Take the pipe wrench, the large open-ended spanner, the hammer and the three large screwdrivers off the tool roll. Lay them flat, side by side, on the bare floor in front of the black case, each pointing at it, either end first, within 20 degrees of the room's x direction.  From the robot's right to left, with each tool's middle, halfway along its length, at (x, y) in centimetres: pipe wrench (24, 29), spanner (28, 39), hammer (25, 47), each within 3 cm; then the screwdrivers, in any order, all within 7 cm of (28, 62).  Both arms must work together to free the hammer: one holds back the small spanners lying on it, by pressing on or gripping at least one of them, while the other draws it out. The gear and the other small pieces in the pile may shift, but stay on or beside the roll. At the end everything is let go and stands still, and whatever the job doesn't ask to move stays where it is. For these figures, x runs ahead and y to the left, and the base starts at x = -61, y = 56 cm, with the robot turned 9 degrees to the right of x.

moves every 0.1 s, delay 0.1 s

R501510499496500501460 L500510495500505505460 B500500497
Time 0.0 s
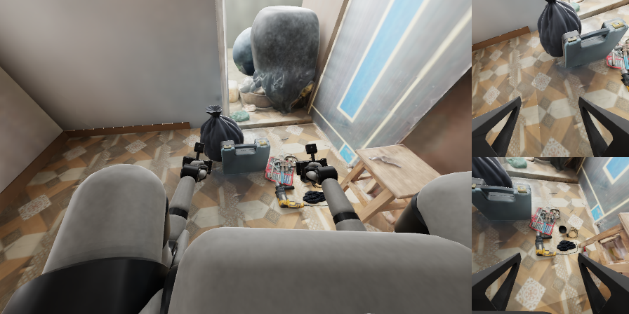C546 R591652384517564575598478496089e576600268 L452653389491564576598520495089e456601270

R500522496492500502460 L499516492502510509460
R500527494490500503460 L498524486501512511466
R498527495491499504474 L497530482499511512486
R498527495491499504490 L499526486500512512500
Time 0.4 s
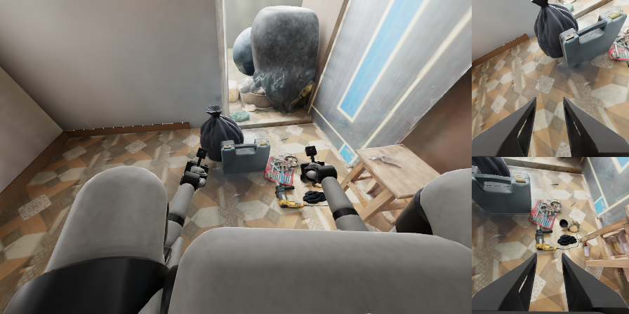C546 R593660383516572568598480498030e576598272 L452660384492561579592535482039e453601267

R498526495490499503500 L499523489501512511500
R499525496490499503500 L498523488501512512500
R499524497491499503500 L499524487500511512500
R498525496491499503500 L499524487500511512500
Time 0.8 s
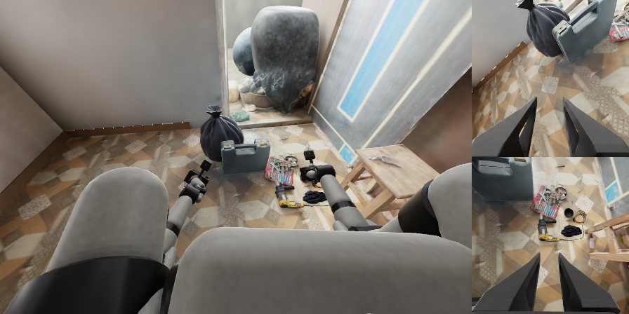C546 R594669382513581557599484501028e576594279 L453670379497559581581549468039e450600265

R499525496491499503500 L498522489501511512500
R499523498491499503500 L497522489501511513500e504501503
R498521499491499503500 L498520491501511513500e507502505
R496520501492498503500 L501519492502510511500
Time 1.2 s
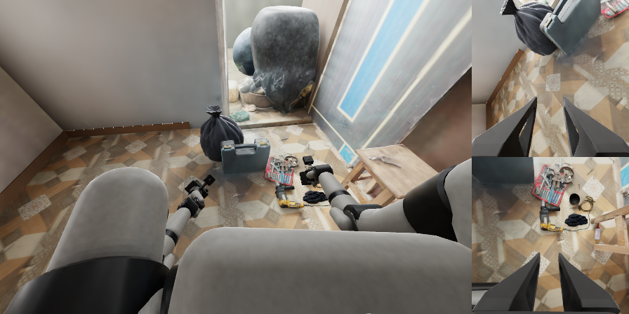C546 R597680379511589545599487503028e573588289 L453682372500558581563563455039e449601265

R492519502492497503500 L499520492502510512500
R490522502494497503500 L498523493502511513500
R490522499494499503500 L500516497501507507500
R494525495494499503500e491524504 L499517496501507507500
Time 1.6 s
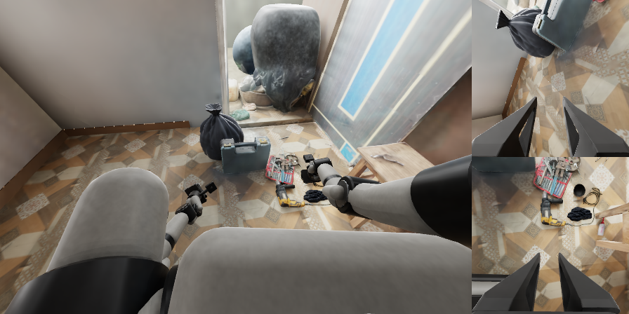C546 R596678379507592537599490506028e570578298 L452681369501556583547573450039e447599263

R496518498495499502500e492520504 L499512498501505506500e495524488
R493521497495499502500 L498517495500506508500e495526488
R491515502496498502500 L499513497500504505500
R495519499495498502500 L497519495500506508500
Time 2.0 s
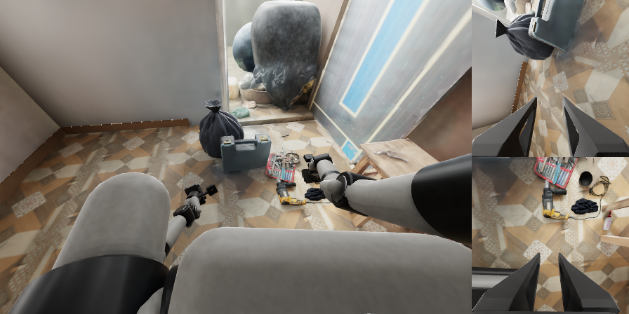C546 R597675378506595531599492507028e568577300 L452677367502556583537577448039e443599259

R498516499495499501500 L500512498500505506500
R499522494494499501500 L500519494500507508500
R498520496495499501500 L499514498500505505500
R499523494494498501500e497526502 L499518496500507508500
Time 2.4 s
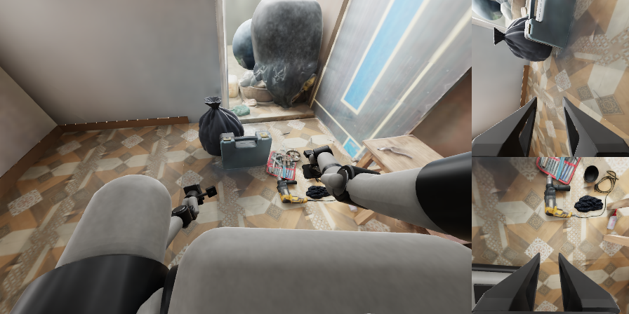C546 R596670379504597525599494509028e568573302 L452673364504556583523580445039e438596255

R500519496494498501500 L501512499500505506500e491523491
R501521496495499501500e496525503 L499518496500507508500e491524492
R502517498495499501500e496522505 L499514498500505505500
R497521497495499502500 L496520494499506508500
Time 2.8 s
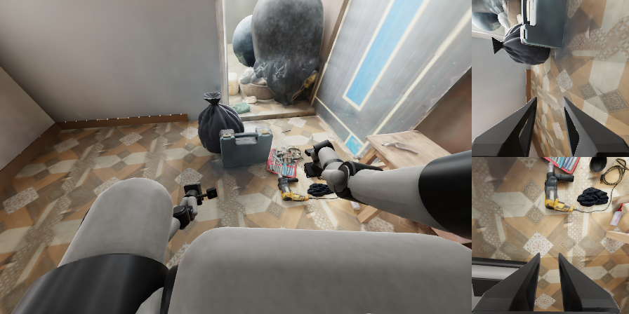C546 R599667376504598517599495510028e568571304 L452669362505556583512582444039e434594253

R494517501496499502500 L500514498500505506500
R497521497495498501500 L499519496499507509500
R498518498495498501500 L500514498500505506500
R500523493494498501500e498529501 L499520495499507508500
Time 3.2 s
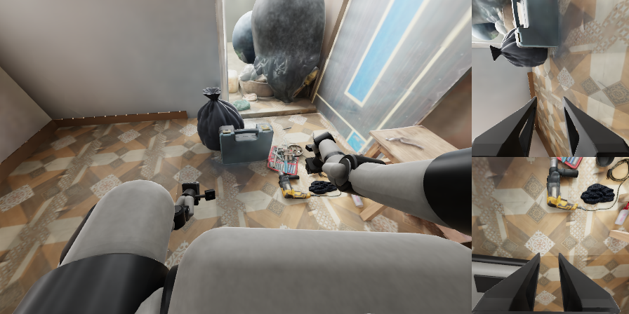C546 R596660378501599514599498513028e568568305 L452664361506557582500582443039e429590251

R503520495494499500500e498528502 L500514498500505506500
R502523495496500501500e495529502 L498520496499507508500
R501519498496500501500e494525504 L501514499500505506500
R496521499497499502500 L499519496499507509500
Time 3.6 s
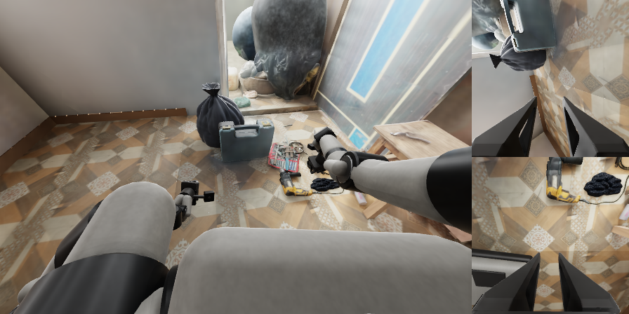C546 R599655377502600507599497514028e569565307 L451659358507557582485581444039e424584250

R494516502497499502500 L502512499500506506500
R500523496496500501500e497528502 L499520496498507508500
R503530495e498532500 L500523496499510511500
R504534494 L509529494498512514500
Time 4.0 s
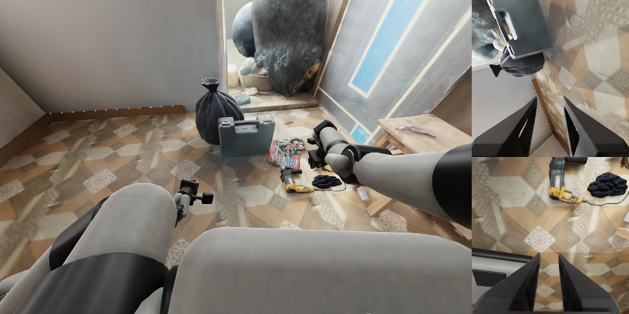C546 R598651377500600505599499515028e569563307 L451656356508559580471578445039e420580251

R503533496 L521528494498513514500
R502531496 L529524497499512513500
R503529496 L527522500500511513500
R503522497 L519515502500507508500
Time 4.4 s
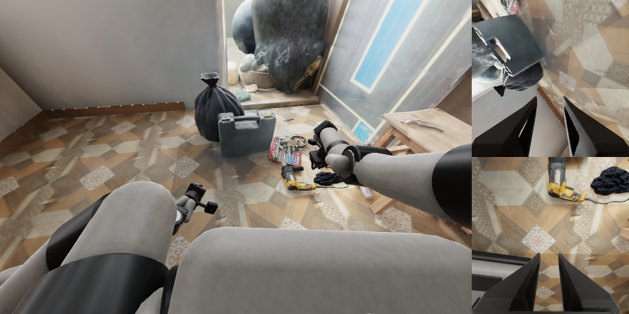C546 R599651377501600504599499515028e569563307 L461658351510564577446568450039e419578252

R503521497 L523513502499507507500
R501521498 L527514501499509510500
R501522498 L528515501499508508500
R502522498 L527517500499508507500
